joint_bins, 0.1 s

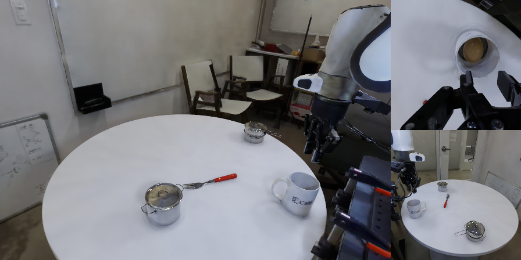R joints 7 -1 -20 -171 -2 170 -52, 307 -63 185, 0 0 -100, -65 76 0, 37. Camera 245 531 513, 54 -70 -47, -78 -63 5

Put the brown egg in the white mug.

128 128 128 128 128 128 128 108
